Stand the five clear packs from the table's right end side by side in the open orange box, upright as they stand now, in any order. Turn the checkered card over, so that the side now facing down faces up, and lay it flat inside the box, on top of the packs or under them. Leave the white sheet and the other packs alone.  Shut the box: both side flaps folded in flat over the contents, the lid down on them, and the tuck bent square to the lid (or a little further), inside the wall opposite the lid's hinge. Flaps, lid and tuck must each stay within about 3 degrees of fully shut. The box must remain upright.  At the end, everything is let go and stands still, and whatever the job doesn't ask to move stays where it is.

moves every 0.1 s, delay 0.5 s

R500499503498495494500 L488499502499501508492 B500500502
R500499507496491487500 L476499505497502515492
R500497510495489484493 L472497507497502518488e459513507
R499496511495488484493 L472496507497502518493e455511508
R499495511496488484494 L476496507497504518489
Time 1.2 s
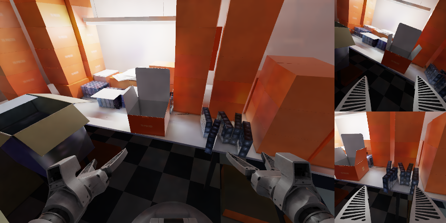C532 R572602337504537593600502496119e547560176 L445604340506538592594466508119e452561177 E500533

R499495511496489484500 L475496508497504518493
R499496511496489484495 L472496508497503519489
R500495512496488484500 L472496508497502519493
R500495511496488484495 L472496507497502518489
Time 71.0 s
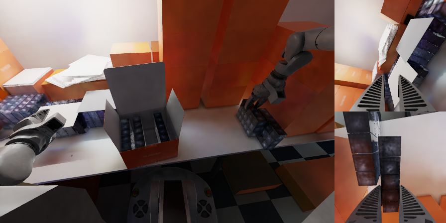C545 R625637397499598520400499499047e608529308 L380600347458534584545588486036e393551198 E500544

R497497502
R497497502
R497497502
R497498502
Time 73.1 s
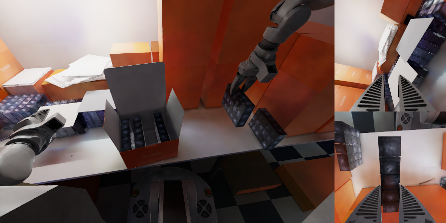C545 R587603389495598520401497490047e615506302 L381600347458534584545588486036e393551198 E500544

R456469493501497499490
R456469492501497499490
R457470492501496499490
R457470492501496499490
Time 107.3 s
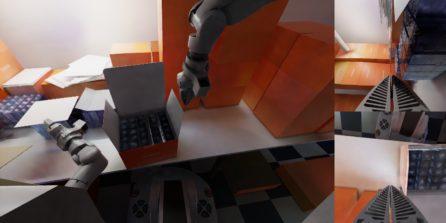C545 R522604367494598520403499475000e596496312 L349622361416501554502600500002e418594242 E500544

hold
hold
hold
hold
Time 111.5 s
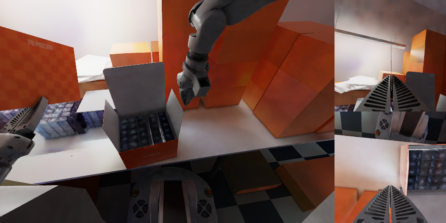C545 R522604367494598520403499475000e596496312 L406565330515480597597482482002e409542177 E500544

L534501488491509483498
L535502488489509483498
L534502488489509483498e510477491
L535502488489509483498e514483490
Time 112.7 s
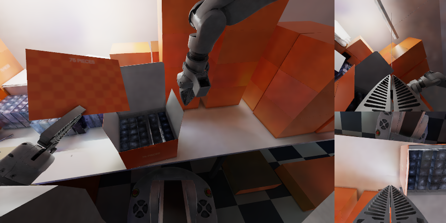C545 R522604367494598520403499475000e596496312 L444564316539492592549418472002e411517172 E500544

L533513493487504486498
L531515495487503487498
L530520496487502489498e511517493
L528523496487501490498e517522490
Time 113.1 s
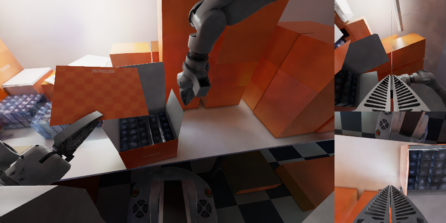C545 R522604367494598520403499475000e596496312 L457566312547496588527405482002e413514170 E500544

L522519500489500492498
L518516501491500494498
L517512500492500494498e511516496
L510505501496500496498e515514494
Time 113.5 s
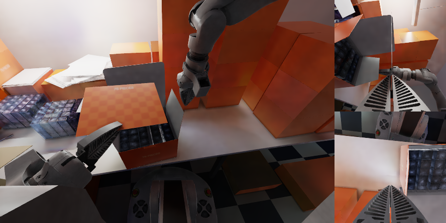C545 R522604367494598520403499475000e596496312 L470574309551504586509400500002e415517169 E500544

L508501502498500497498
L508504501496500497498
L509505501496500496498
L508503501497500497498e512512496
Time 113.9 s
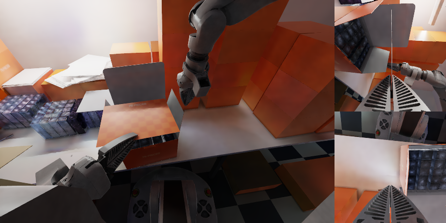C545 R522604367494598520403499475000e596496312 L478584308552514584499401517002e419523167 E500544

L505502501498500498498e515511495
L505500501499500497498
L506501501498500497498
L506502500498500497498
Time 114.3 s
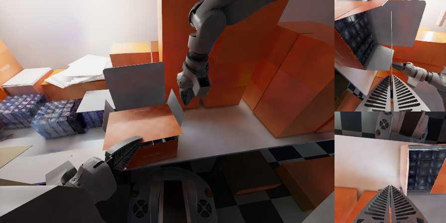C545 R522604367494598520403499475000e596496312 L481587308552517583496403522002e422526166 E500544

L505501501498500498498e509507498
L503500501e511507497
L503496501
L503495501
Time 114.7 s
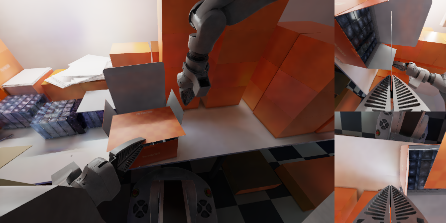C545 R522604367494598520403499475000e596496312 L482589308553519583494404526002e426530165 E500544

L503495501
L503496501
L503495501
L502497500
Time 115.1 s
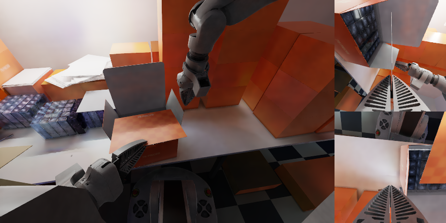C545 R522604367494598520403499475000e596496312 L483591308553521582493404528002e428531164 E500544

L502498500
hold
hold
hold
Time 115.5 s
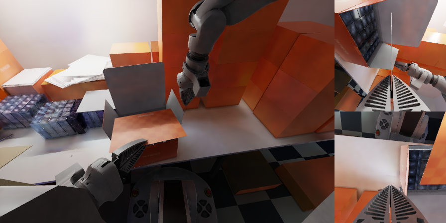C545 R522604367494598520403499475000e596496312 L484590308553520583493404528002e428532164 E500544

hold
L498510509
L495519519
L491524525
L491524526
L491525526
L491525526500499499498
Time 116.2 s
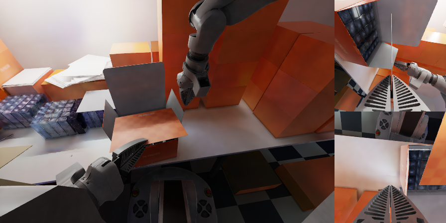C545 R522604367494598520403499475000e596496312 L484590309553520582492404528002e428533165 E500544

L491525526
L491525525
L491524526
L491525526
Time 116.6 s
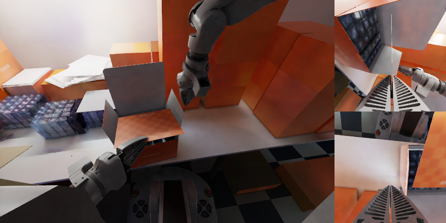C545 R522604367494598520403499475000e596496312 L482599317554520582492404528002e423547170 E500544

L492522521
L493520516
L494517512
L496515509
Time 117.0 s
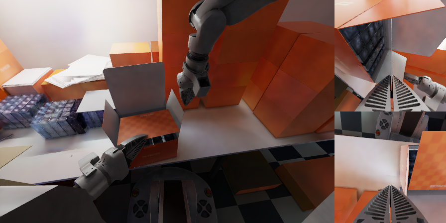C545 R522604367494598520403499475000e596496312 L480609327554519582491405529002e420560178 E500544

L498507505498501504514
L498500503496502507512
L498497501494502511514
L500500497491503514508
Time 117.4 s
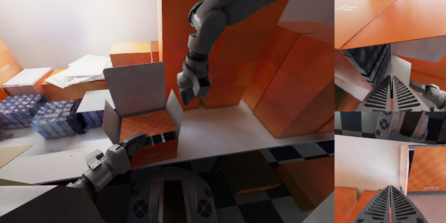C545 R522604367494598520403499475000e596496312 L477617334553519582490405528002e418568185 E500544

L501503496491503515506
L501505496491503516500
L501508495491503516500
L501507496492503515500
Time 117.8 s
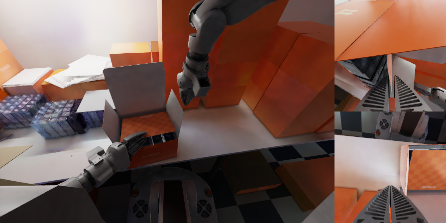C545 R522604367494598520403499475000e596496312 L477619336554526580497406533014e416569188 E500544

L501505494495502512500e497506509
L500502492497501509500
L499496486498500504500
L497489483
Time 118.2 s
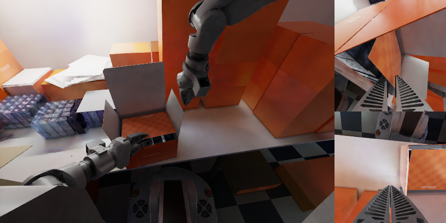C545 R522604367494598520403499475000e596496312 L479622333550548572519413546020e413568190 E500544

L492476476
L489463470e495453469
L494477478e495466480
L500496490
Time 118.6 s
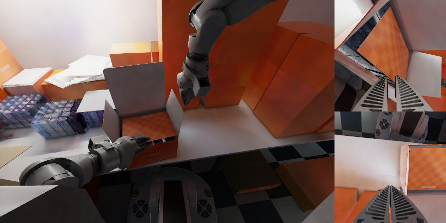C545 R522604367494598520403499475000e596496312 L480623329544560566532420551020e411569192 E500544

L499501499
L498501500
L498501500
L498501500
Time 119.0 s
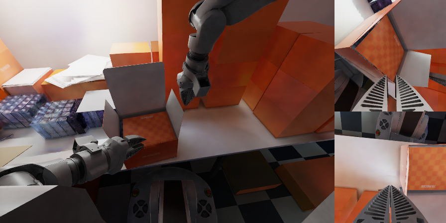C545 R522604367494598520403499475000e596496312 L477612321544560567533420551020e410559184 E500544

L498500501
hold
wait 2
L486499496500501501500
L472497493499502501500
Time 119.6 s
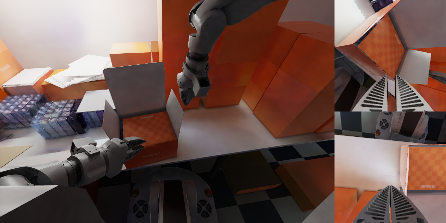C545 R522604367494598520403499475000e596496312 L477612319544561566533421552020e410555182 E500544

L469501488497503501495
L469501488498504501495
L469501488498504501492
L469501487497503501500
L469500488498503501495
L468500488498504501500
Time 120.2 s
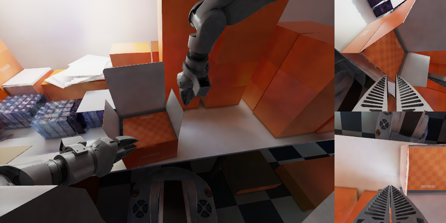C545 R522604367494598520403499475000e596496312 L469610318544562566534421551019e408550180 E500544

L467500489498504501500e490479503
L468500490498503501500
L470499498498503501495
L471498507498503501495
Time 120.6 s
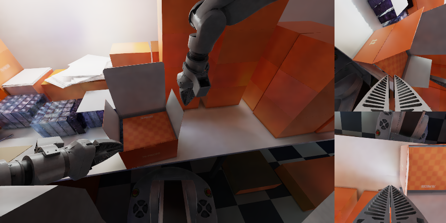C545 R522604367494598520403499475000e596496312 L456609315545564562537423552010e405540179 E500544

L480498520
L487499529
L491498535
L494498536
